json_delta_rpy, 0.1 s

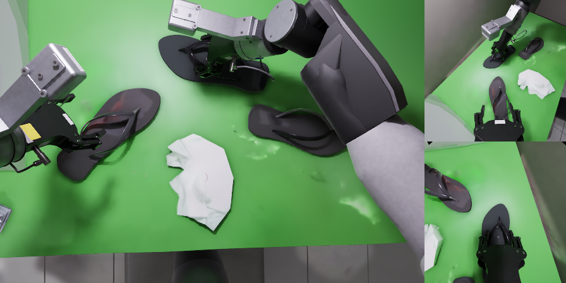R 500 -10 34, 12 44 -89, 97 -24 1, 59. L 357 199 151, 28 -36 -89, -79 -62 0, 70. Camera 302 32 689, 2 -9 -100, -1 -100 9

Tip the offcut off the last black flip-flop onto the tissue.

{"right": {"position": {"x": -2.1, "y": -0.4, "z": 7.3}, "grip": 0.26}}
